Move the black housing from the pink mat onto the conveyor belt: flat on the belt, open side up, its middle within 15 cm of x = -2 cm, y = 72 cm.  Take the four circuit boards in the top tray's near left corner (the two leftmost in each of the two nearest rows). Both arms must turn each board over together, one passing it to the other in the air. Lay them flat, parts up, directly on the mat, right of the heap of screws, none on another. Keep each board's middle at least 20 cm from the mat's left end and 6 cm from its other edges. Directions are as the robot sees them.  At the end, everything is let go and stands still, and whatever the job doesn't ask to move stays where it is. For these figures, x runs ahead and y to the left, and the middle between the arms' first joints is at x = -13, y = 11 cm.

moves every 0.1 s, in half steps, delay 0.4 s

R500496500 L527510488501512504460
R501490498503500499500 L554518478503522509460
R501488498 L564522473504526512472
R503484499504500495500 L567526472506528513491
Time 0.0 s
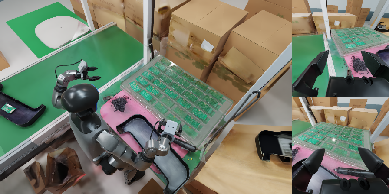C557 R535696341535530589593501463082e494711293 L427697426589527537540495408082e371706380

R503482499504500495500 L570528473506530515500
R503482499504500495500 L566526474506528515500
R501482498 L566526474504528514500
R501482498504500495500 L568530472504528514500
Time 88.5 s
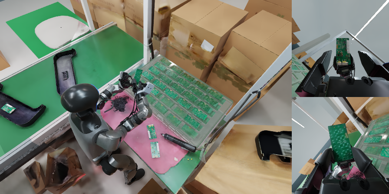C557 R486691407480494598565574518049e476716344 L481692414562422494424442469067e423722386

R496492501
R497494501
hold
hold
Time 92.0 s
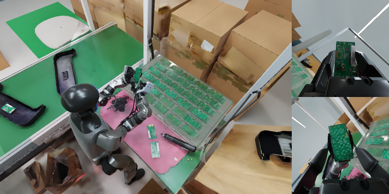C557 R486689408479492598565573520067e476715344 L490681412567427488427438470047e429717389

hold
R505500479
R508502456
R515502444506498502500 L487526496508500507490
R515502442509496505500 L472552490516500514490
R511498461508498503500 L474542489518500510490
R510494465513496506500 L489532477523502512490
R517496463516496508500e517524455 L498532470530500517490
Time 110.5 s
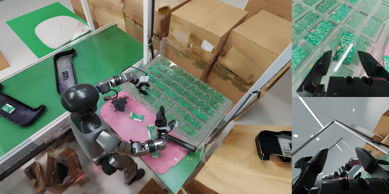C557 R519692359493422562530558576067e487723311 L505734416570570486481499402066e438694398

L494512500
L494512500
L494512500
L496508501
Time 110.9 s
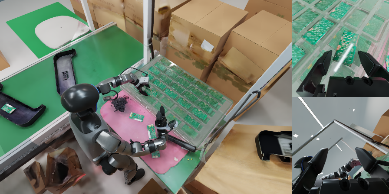C557 R519692359493422562530558576067e487723311 L505735416570570486481499402066e438695397

L496508501
L496508501
L496508501
L496506501
L496506499
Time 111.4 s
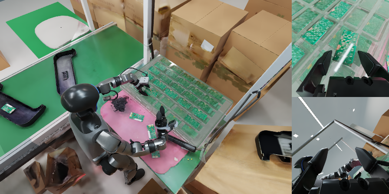C557 R519692359493422562530558576067e487723311 L505735416570570486480500402066e438695397

L496506499
L496504499
L496504499
L498504499
L498504499
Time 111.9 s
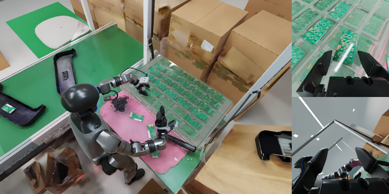C557 R519692359493422562530558576067e487723311 L505735416570570486480501402065e438695397

L497504501
hold
hold
hold
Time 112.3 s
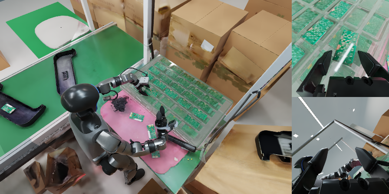C557 R519692359493422562530558576067e487723311 L505735416570570486480500402065e438695397

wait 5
L495504490500494506488
L492506480502490511488
L487506475501484515493
L488506466497482516500
L489506465495482515500
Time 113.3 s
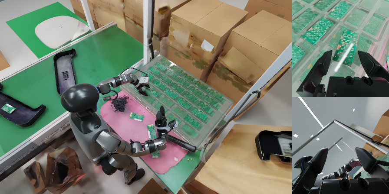C557 R519692359493422562530558576067e487723311 L505735417570570488482501402061e437695398

L487504468494484513500
L492498474497486509500
L491498470492488510500
L489502469492488510500
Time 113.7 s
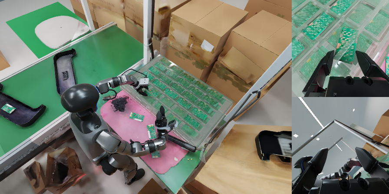C557 R519692359493422562530558576067e487723311 L503736414565576496491502400055e435696399

L488504466490488511500
L489506469490492509500
L499502485495496503500
L504498489
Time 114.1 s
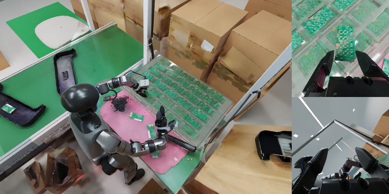C557 R519692359493422562530558576067e487723311 L502736413562579505502505400055e435697399

L503498491
L503498491
L503498491
L503498491
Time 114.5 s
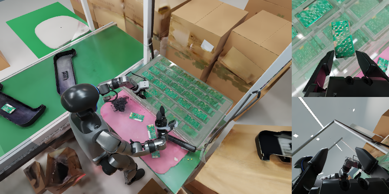C557 R519692359493422562530558576067e487723311 L500737410557582505507502400054e436698398

L504498493
L504498493
L504498495
L502498494
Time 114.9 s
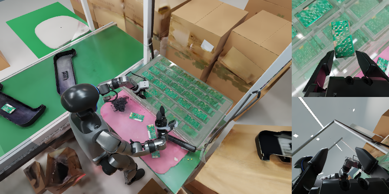C557 R519692359493422562530558576067e487723311 L500737409557582505507501400054e436698398

L502498494
L504498495
L502498494
L501498496
L501498496
L501498496
L501498496
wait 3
L501500496500500500486
L501498496500500500486
L502500494498502499491
L501500496498502499492
L501500496498502499492
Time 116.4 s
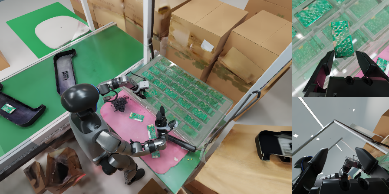C557 R519692359493422562530558576067e487723311 L500736409557582505508501400052e436698398

L501500496500502500492
hold
hold
hold
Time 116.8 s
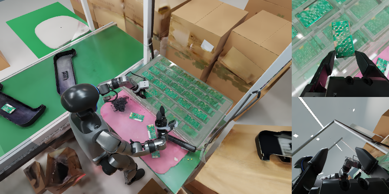C557 R519692359493422562530558576067e487723311 L500736409558582505508501400049e436698398

hold
L506500502500490500514
L511500504501478498507
L513498511501466496500
L510496520503462497500
L506496519503474499500
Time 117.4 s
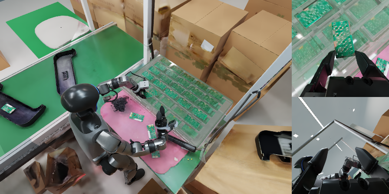C557 R519692359493422562530558576067e487723311 L500736409558582505508500400051e436699398

L502498520503484499500
L498498518504492499500
L496498518506494500500
L497500516506494500500
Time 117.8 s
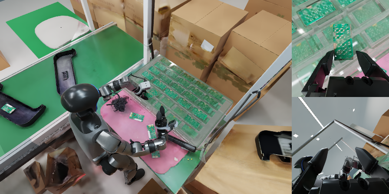C557 R519692359493422562530558576067e487723311 L503736408557581512522499402056e439701395

L497500516506494500500
L497498516506496500500
L497500514506496502500
L497500514
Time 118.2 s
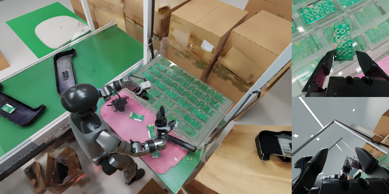C557 R519692359493422562530558576067e487723311 L503736408557581512524497403056e439701394

L497500514
L496498511
L496498511
L497498509
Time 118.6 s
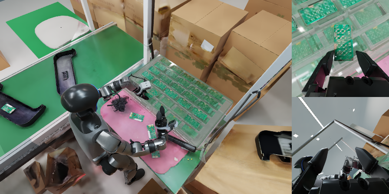C557 R519692359493422562530558576067e487723311 L503736408557581513525497403056e439701394

L497498509
L497498508
L497498508
L498498506
hold
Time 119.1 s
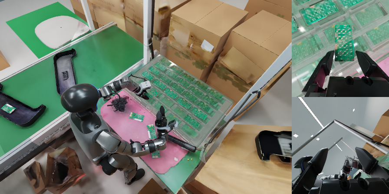C557 R519692359493422562530558576067e487723311 L503736409557581514526498403055e439701394

hold
hold
L502498501501500498485
L503498499501500498485
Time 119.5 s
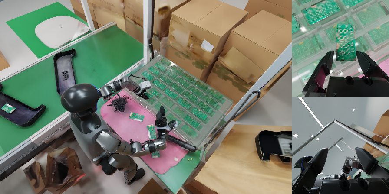C557 R519692359493422562530558576067e487723311 L503736409557581515527500404055e439701394

L503498497499502497491
L504498493497502497494
L504498493496502499494
L504498495498502499494
L504500495498502499504
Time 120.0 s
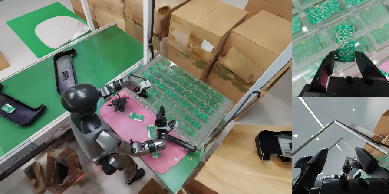C557 R519692359493422562530558576067e487723311 L502737410556581517527501404047e439701394

L504498495
L503500497
hold
hold
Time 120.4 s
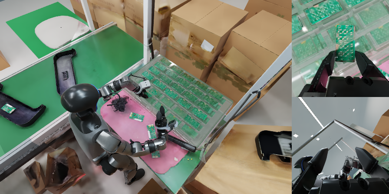C557 R519692359493422562530558576067e487723311 L502736410556581516527501404047e439701394

hold
hold
R497500509 L501478498499500497500
R494500519 L501458496
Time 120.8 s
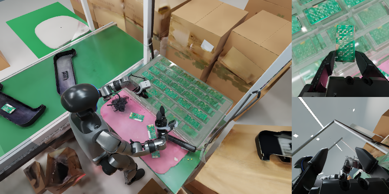C557 R519692359493422562530558576067e487723311 L502736410556581516527500404047e439701394

R492500525 L501430490493502489500
R492500525 L506410489490504480500
R493500521 L505412491491504478500
R490500522 L506414487488506473500
R489500526 L506416481482508466500
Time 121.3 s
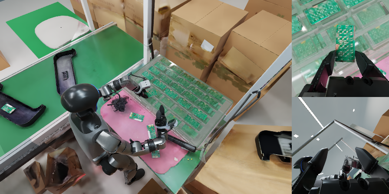C557 R519692361493422562530558576067e487724312 L502734409556582514526498403047e439700394

R489500528 L507420479479510461500e472500520
R490502530 L504430476477510461500e468506521
R490502530 L505436474476510458500
R489502532 L507440467476512458500
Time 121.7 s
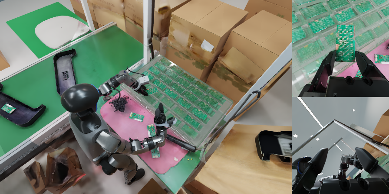C557 R518692364493422562530558576067e486724315 L503722405565575505521487403047e438698396

R490502530 L507438473476510458500
R490502530 L506438475477508456500
R490504530 L504442476476508458500
R489504532 L504442476477508456500e477524499
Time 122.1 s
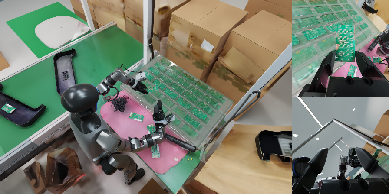C557 R516692370493422562530557576067e485724318 L503712400581558488509468406047e434701398

R489504532 L504442476476510458500e482522498
R489502532 L504444476476510458500
R490502522 L501460484486506472500
R491502520 L501462490488504473500
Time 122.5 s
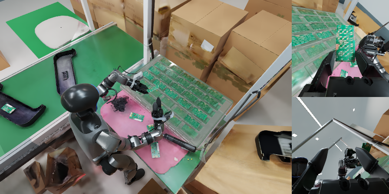C557 R515692374493421562530557576067e484724320 L504705395589539477497455411047e431705398

R491502520 L499464491487502475500
R490502522 L499466491486502474500
R492504516 L499472497492500480500
R493502515 L500474500495500484500
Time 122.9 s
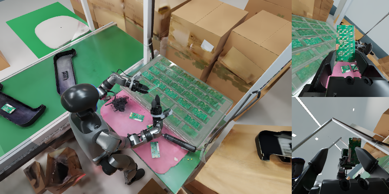C557 R513692378493422562530557576067e484724323 L505698390593517467481445418047e428710396

R493500515 L500476500494500485500
R492500516 L499476497491502484500
R492502516 L499476497491502482500
R492502516 L499476497491500482500
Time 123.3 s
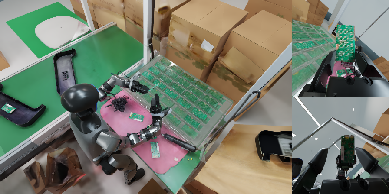C557 R513692380493422562531558576067e483724324 L505695388593504464473442423047e428712395

R494502513 L499482502496498488500
R493500508 L499488504498498493500
R494500506 L498490506
R494500506 L497492508
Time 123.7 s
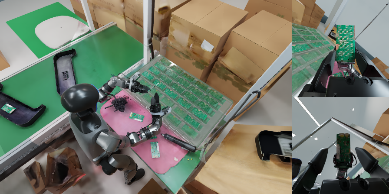C557 R512692382493422562531558576067e483723325 L505692386592494461466440428047e428713394

R494500504 L497494508
R494500504 L498494506
R497498503 L498494506
L499496504
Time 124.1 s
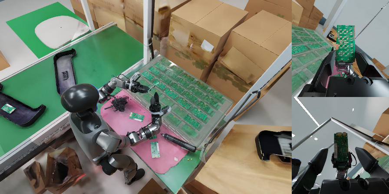C557 R512692382494422562530558576067e483723326 L505692386592492461464440429047e428714393

hold
hold
hold
hold
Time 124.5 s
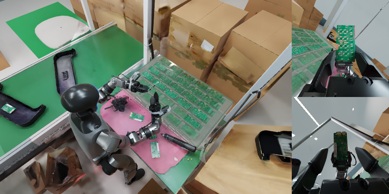C557 R512692383493422562530558576067e483723326 L505691386592491462465440428047e428714393

R497474520499508502500
R495446540499516502500
R496432543504516501500
R502436537502512501500
R503466522500506500500
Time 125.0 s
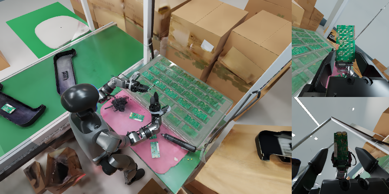C557 R511692384493422563530558575067e483723327 L505691386592491462465440428047e428714393

R504486508
hold
hold
R502498501501500503471
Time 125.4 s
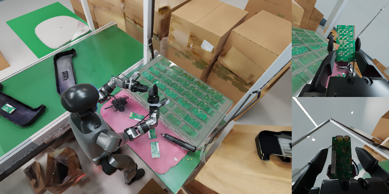C557 R510682391498422563535558573067e480722332 L505691386592491462465440428047e428714393

R502498501501500503471
R500498500502500501482
R500500500500500500492
R500500500500500500492
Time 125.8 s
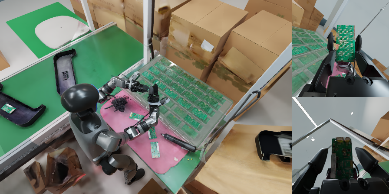C557 R511681392498422563536558573056e480721333 L505691386592491462465440428047e428714393

R500500500500500500492
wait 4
L500500500500500500514
L500500500500500500511
L500500500500500500507
hold
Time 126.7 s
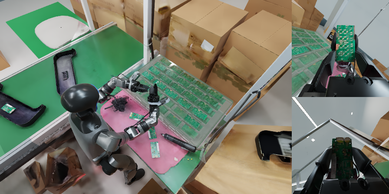C557 R511681392499422563536558573047e480721333 L505691387592491463465440428047e428714393

hold
hold
hold
hold
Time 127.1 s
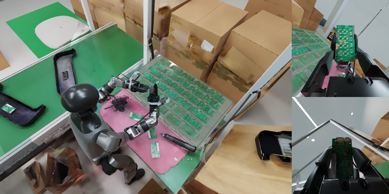C557 R511681392499422563536558573047e480721333 L505691386592491462465440428057e428714393

L492502504
L485502506
R496524482494500494490 L481502506
R494546462488500485490 L481500506
R492544461491498484490 L486500504
R484534465486496478490 L485500506
R479534468480496472490 L481500506
R479540463474498466490 L478500509
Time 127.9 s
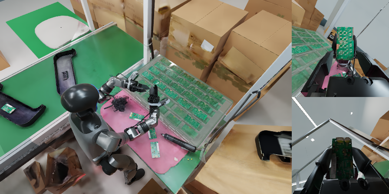C557 R511686389497425566538560570047e481722330 L502691388592491463465440428057e426714394

R478538465474498464490 L478498508501498498500
R479538463474498464490 L480498510
R478538465472496463490 L481498513500496500500
R481536464472498463490 L482498515
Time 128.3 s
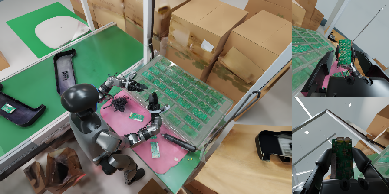C557 R508693382485435574546562564047e483725322 L499692389592491463465440428057e424715394

R482536465472498465490 L482500515500496500500
R483536463474498466490 L483500518500494500500
R483538463474498466490 L483498518498494499500
R485536463474500464490 L483496518498494499500
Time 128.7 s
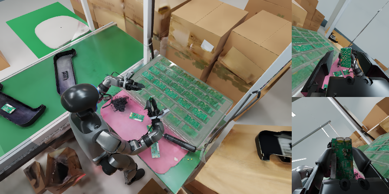C557 R505699377472451582557561556047e485725313 L496691391593491464466441427057e421716395

R485536463474500464490 L483498518500494500500
R487534464475500462490 L485498518500492500500
R489534463475500462490 L485498518500492500500
R489534463475500462490 L485498520500492500500
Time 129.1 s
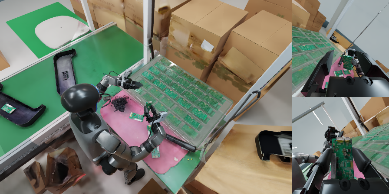C557 R502706371462473588568557547047e486723304 L493691394594491467468441426057e419716395

R489536463475500462490 L487498521500492500500
R491536463475500462490 L487498521500492500500
R491536463475500462490 L487498521499492502500
R491536463473502461490 L486500523499492502500
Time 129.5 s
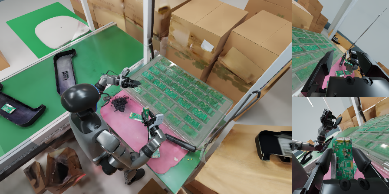C557 R498714364456500590579547538047e486720295 L490691397595490471471441425057e416716395

R493536464474502459490 L486500523499492502500
R495536465474502459490 L486500523500490500500
R498538463474502459490 L487498521500490500500
R498540463474502459490 L487498521500492500500
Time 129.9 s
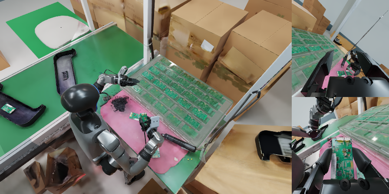C557 R495721359456522587586537534047e486718289 L489690400596491475474441423057e415716396

R500542464474502458490 L486496523498492499500
R499548466474502458490 L485498525498490499500
R498552468475502460490 L486500523497490501500
R503536478484502471490 L490500518499494502500
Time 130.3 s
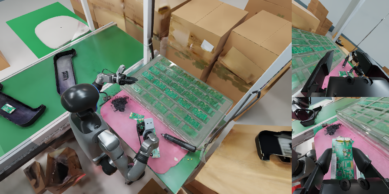C557 R492728352462545581592524531047e483714282 L486690403597491480478441422057e413716396

R505532491491502482490 L492498512500496500500
R509532499496502488490 L495502509
R507536498494504492490 L495502509
R509534497496504492490 L497502509499496502500
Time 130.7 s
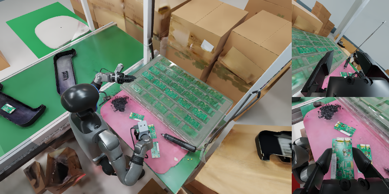C557 R489737347472564572595509529047e481711277 L484689407598490484482441422057e411716396

R509528497497504495490 L497502509
R510522495497504495490 L497502508
R510520495497504495490 L496502505
R512518496498504493490 L496502505
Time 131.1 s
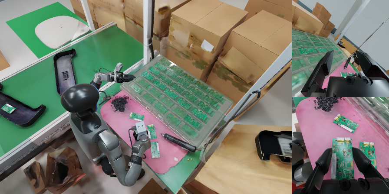C557 R488742347475567569595504530047e480712277 L483689407598490485482441421057e411716396

R512520496497506495490 L496502507500498500500
R510516495497506495490 L498504506
R510510495499504496490 L498504506
R512504496 L500504506
